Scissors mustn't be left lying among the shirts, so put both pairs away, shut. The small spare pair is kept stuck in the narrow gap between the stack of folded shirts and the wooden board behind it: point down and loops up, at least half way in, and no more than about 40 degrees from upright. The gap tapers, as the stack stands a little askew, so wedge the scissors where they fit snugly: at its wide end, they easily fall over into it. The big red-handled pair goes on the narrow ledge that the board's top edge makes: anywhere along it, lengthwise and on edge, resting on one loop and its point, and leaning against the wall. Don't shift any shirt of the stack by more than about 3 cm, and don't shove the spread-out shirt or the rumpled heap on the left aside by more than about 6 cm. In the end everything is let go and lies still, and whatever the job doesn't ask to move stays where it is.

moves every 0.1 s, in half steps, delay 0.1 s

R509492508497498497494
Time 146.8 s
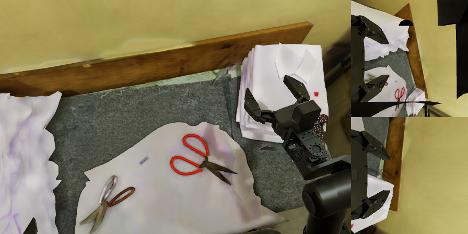C571 R560693344469530590594498533108e596718224 L405693257518557580597500478108e436698152

R517484514491494494494
R534460530488492487480
R553442540485490483483
R541454536492496488488e632420608
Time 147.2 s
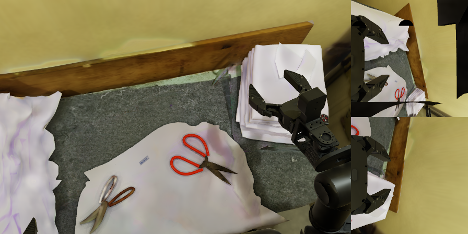C571 R562691346466539585592496539096e600716238 L405693257518557580597500478108e436698152

R542468523481492484484e651388606
R547462520474488478488e657354616
R523480497469484475488e646346601
R501500476467484472494e633342578
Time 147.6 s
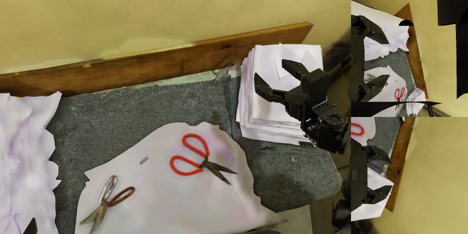C571 R563689349464548580589492545078e618703252 L405693257518557580597500478108e436698152

R499510475472490478500e602372547
R490530469476492480500e570398525
R471542465483492482500
R456546458485490484500
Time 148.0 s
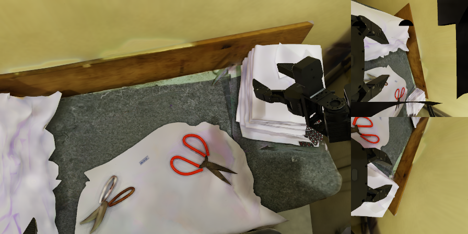C571 R561692344465565567584489554074e635682262 L405693257518557580597500478108e436698152

R471528473490492492500e515458516
R473524476490494492500e510458519
R466532466488492487500
R452542457485488484500
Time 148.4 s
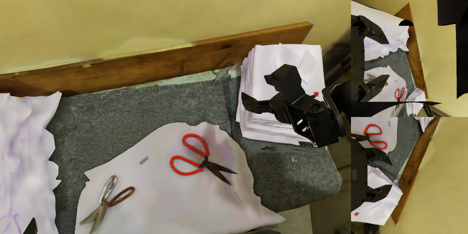C571 R554698337467574559580488559074e636674266 L405693257518557580597500478108e436698152

R468524477490492492500
R466522476490492492500
R462532467488492489500
R448540456484488488500e469480540
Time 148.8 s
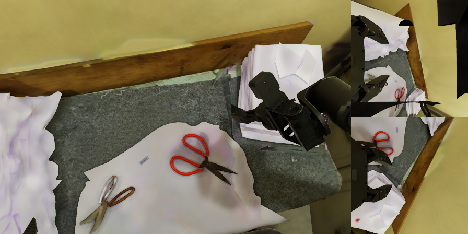C571 R547705331470581551575487565074e632672272 L405693257518557580597500478108e436698152

R467524474490494492500e486474526
R472522478492494490500
R464532468488492489500
R450540457484488488500
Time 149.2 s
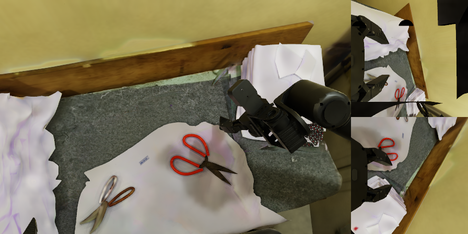C571 R539711324474587542571487570074e627670278 L405693257518557580597500478108e436698152

R469524475490494492500e478474528
R469524475490494492500e478466528
R467530471488492487500
R454540457485488486500
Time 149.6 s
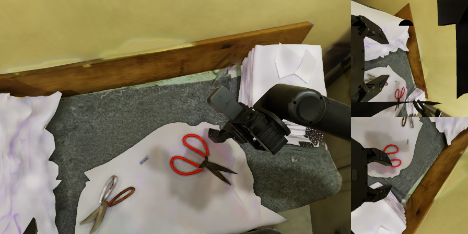C571 R533716319477591534567489574074e621667284 L405693257518557580597500478108e436698152

R469526475491492492500
R469524475491494492500e466470525
R462532467486492487500e452464533
R455536460485488484500
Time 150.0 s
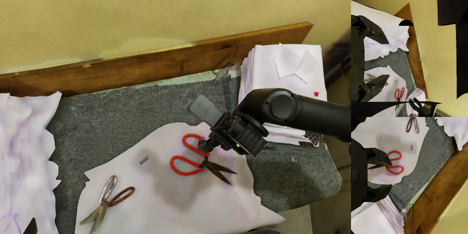C571 R524723311483596523561492579074e611666289 L405693257518557580597500478108e436698152

R472524478492494490500
R474528478491494492500e459478518
R467540471486492489500e444472521
R466542470489490485500
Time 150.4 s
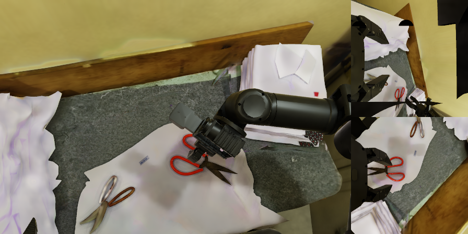C571 R518729305488598514557495582074e602663293 L405693257518557580597500478108e436698152

R481524484493494492500
R490526490493494494500
R493532492491496492500e470488506
R492534490493496492500e468488505
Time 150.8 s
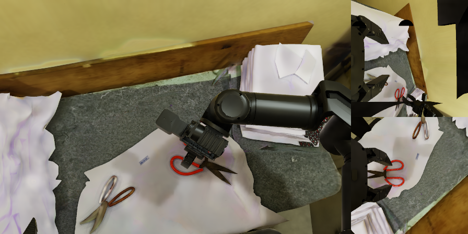C571 R514736300494600506551498586074e592661296 L405693257518557580597500478108e436698152

R494526499497496495500
R495522497495496495500
R497514495
R499512496
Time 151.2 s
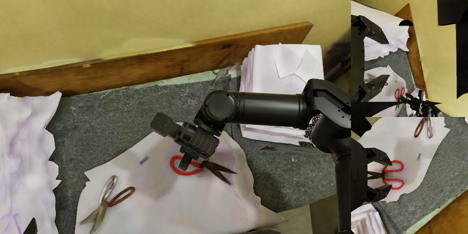C571 R512741300498600503549499587074e587661297 L405693257518557580597500478108e436698152

R500514498496498499500
R500518498
R500516500497498497500
R498514498
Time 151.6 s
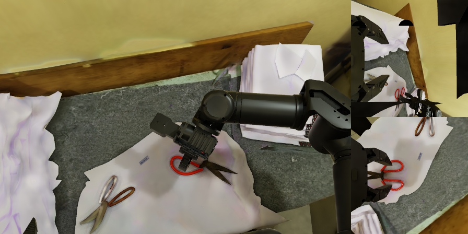C571 R512743300499600501549500587074e586661296 L405693257518557580597500478108e436698152

R498508500
R500504498
hold
hold
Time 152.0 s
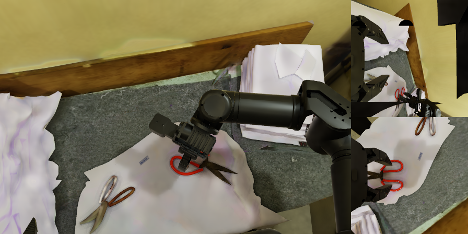C571 R512745299499600500548500588074e585662296 L405693257518557580597500478108e436698152

R500508498
R498514500
R498514500500498498500
R498512500
R498514500
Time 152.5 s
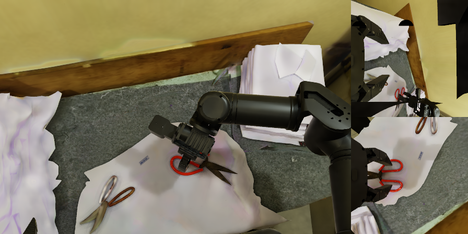C571 R512747299500600500547500588074e584663296 L405693257518557580597500478108e436698152

R500514500
R500512500
R498512500
R498512500500498500500
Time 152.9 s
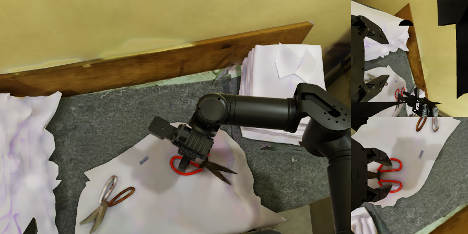C571 R512750300501600500547499588074e583665296 L405693257518557580597500478108e436698152

R498512500
R498512502
R498512500
R498512500
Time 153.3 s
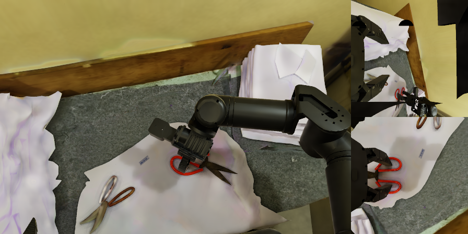C571 R512753300501600501546499589074e582666295 L405693257518557580597500478108e436698152

R496512499
R498508500
R500500500
R500500500
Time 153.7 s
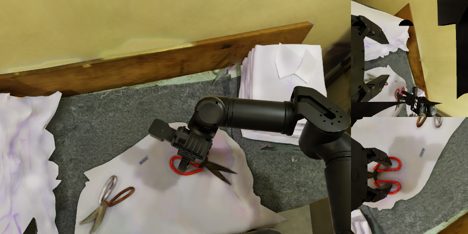C571 R512754300501600501546499589074e582667295 L405693257518557580597500478108e436698152

hold
hold
R500496500500500500483
R500490500500500500484
R500490500500500500470
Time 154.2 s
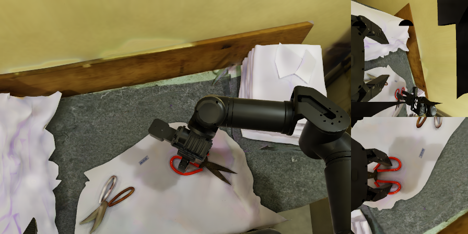C571 R512753299500600500546500589068e582667295 L405693257518557580597500478108e436698152

R503492503502500498478
R503494505502500498469
R505498505500500500478
R503500505500500500460
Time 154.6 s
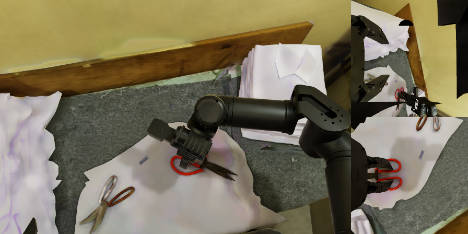C571 R511752299500600500546500589036e582666295 L405693257518557580597500478108e436698152

R505502505502500498469
R505502505502500498474
R505502503502500498474
R503502503500500498474
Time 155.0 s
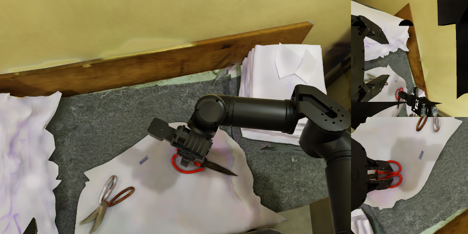C571 R511752299500600500546500589027e582666295 L405693257518557580597500478108e436698152

R503494503
R503486503
R502458502
R498434502
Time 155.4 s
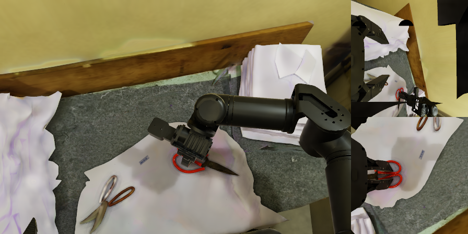C571 R512750299501600500546500589027e582664296 L405693257518557580597500478108e436698152

R495418505
R497414505
R497446505
R497480505
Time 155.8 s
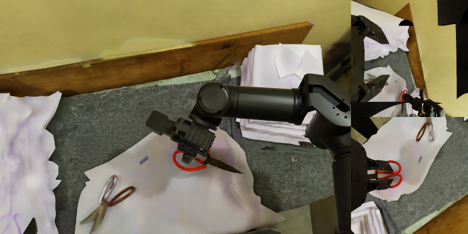C571 R512736299501600500546500589027e583656298 L405693257518557580597500478108e436698152

hold
R498496500
R498496500
R498496500
R498496500
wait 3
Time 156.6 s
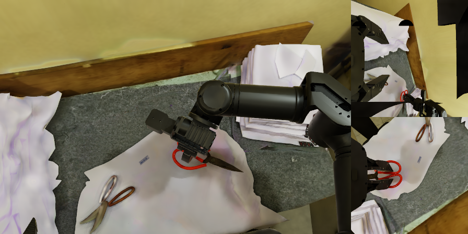C571 R512734300501600500546499589027e583654298 L405693257518557580597500478108e436698152

hold
R496494507506500501490
R494488517512500503490
R489476534522498503490
R484466546530496502490
R481460551534494503490e497460503
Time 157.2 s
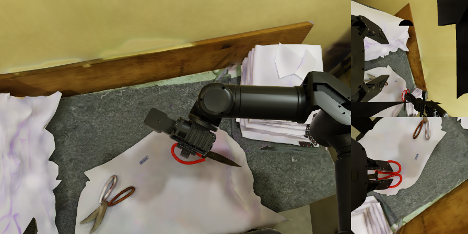C571 R511731305500599512545490589027e584653298 L405693257518557580597500478108e436698152

R479458551536494506490e497456503
R480456555538494504490
R482458553536494502490
R482460553536494502490
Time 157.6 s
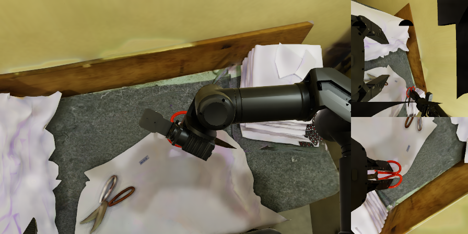C571 R506722317496593537543468584027e583646298 L405693257518557580597500478108e436698152

R480460553536494504490e492468500
R479460551536496504490e492464500
R480456553536494502490
R481460551536494502490
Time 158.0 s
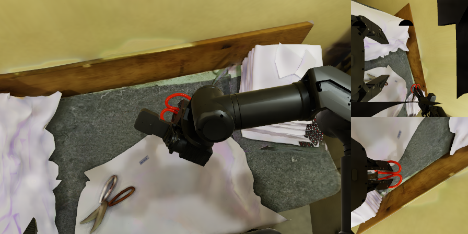C571 R502713328492580560542448575027e582641298 L405693257518557580597500478108e436698152

R482460553536496504490
R481462551536494504490e490482498
R481462551536494502490e488480499
R481460551536494502490
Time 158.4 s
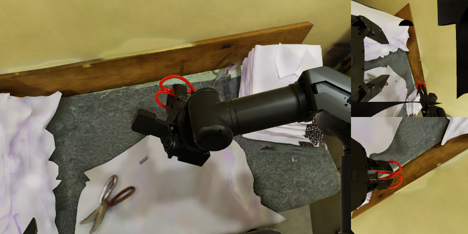C571 R498705340488561579542431560027e580639298 L405693257518557580597500478108e436698152

R480460553536496502490
R483462552536496502490
R483464552536496504490
R484468556534496503490
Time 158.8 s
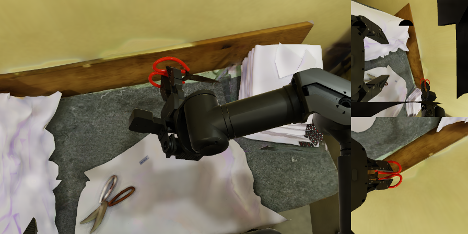C571 R495696349484540590541420543027e578639298 L405693257518557580597500478108e436698152

R484476554531496500490
R490488535518498500490
R492500529512500501490
R491500533512498501490
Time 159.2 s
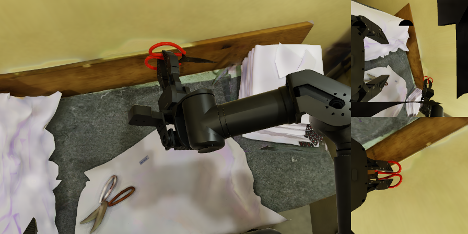C571 R492690360481519596543413526027e576641298 L405693257518557580597500478108e436698152

R493504531510498500490
R495502525508500500490
R494502519506500499490e498526500
R496502509e502526500
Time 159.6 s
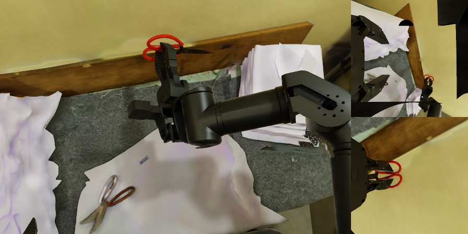C571 R490689366480512597543412520027e575643298 L405693257518557580597500478108e436698152

R500506508502500500490
R499502514
R499504516504500499490
R497504516
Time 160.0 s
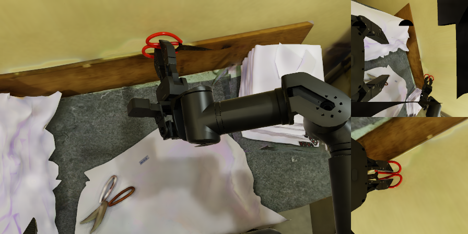C571 R490689368480510597543412518027e575646298 L405693257518557580597500478108e436698152

R496506511502498500490
R496504507e502518500
R500504502e502518500
R502504500
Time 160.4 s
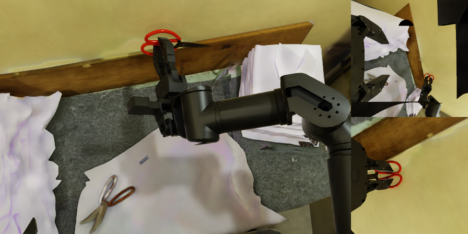C571 R489690370479508597543411517027e575647298 L405693257518557580597500478108e436698152

hold
hold
hold
hold
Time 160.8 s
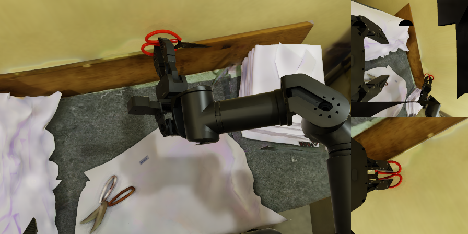C571 R489690370479509597543411517027e575648298 L405693257518557580597500478108e436698152

hold
R498502508502502498490
R497502514503502497490
R496502509
R496502507501500496490
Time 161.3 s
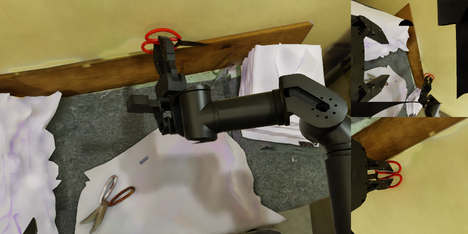C571 R489690372480508598542411516027e574649298 L405693257518557580597500478108e436698152

R496500511
R496500509501500496490e496514499
R496500509e498516500
R496504511
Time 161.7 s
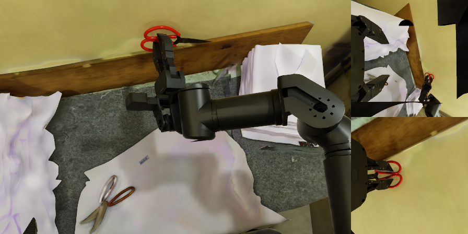C571 R488690374480508598540410515027e573649298 L405693257518557580597500478108e436698152

R498502510
R495506503
R496512499
R498512500
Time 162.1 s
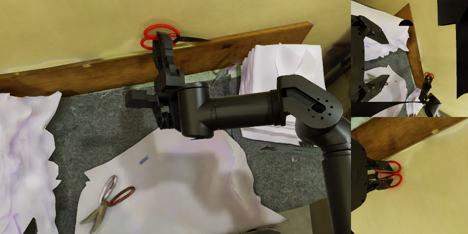C571 R488691375481508598540410515027e573651298 L405693257518557580597500478108e436698152

R498510500
R498510500e500522498
R498514498e500526498
R500518498
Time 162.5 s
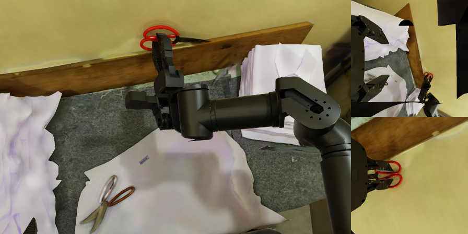C571 R488692375480507598540410515027e572653297 L405693257518557580597500478108e436698152

R500520498
R500500500500500500490
R500500500
hold
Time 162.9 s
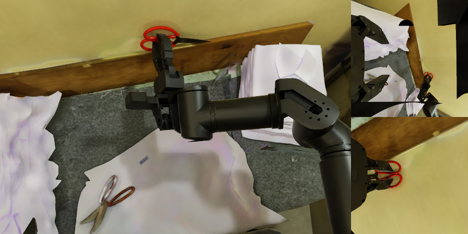C571 R488693375480507598540410514027e573655297 L405693257518557580597500478108e436698152

hold
R500502500500500500521
R500502500500500500521
R500502500500500500518
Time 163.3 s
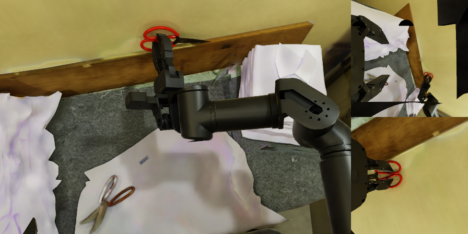C571 R488693375480507598540410515034e573655297 L405693257518557580597500478108e436698152

R500502500500500500507
hold
hold
hold
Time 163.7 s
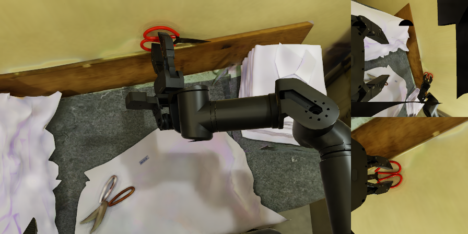C571 R488693376480507598540410515046e573655297 L405693257518557580597500478108e436698152

hold
R502500490
R504498480
R510498455
R511496441
R506500452e517526497
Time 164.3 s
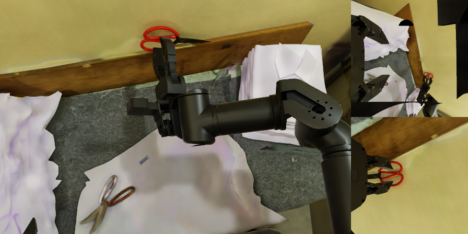C571 R489692370481506598540410514046e574655297 L405693257518557580597500478108e436698152

R506500462e515532495
R510502465
R505500466
R504498472
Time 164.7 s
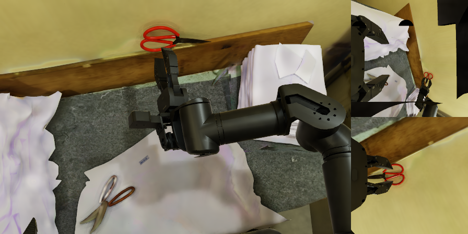C571 R491692362480507598540410514046e577660297 L405693257518557580597500478108e436698152

R505498478e507526495
R504500482e508530493
R503504484
R503500484
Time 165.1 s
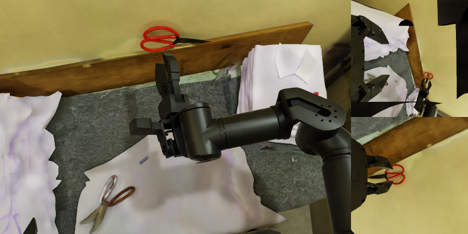C571 R491692358480507598540410514046e578663296 L405693257518557580597500478108e436698152

R505500485
R505500487e506526493
R502500492e504524493
R501504496
